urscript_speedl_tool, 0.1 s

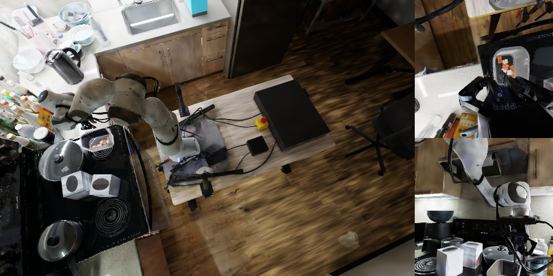R -707 1106 543, 17 98 6, 16 3 -99, 30. Camera 1254, 0 93 38, 100 0 0

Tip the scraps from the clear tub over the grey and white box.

speedl(in_tool([-0.034, 0.099, -0.020, 0.10, 0.26, -0.05]), a=5)
rq_move(167)
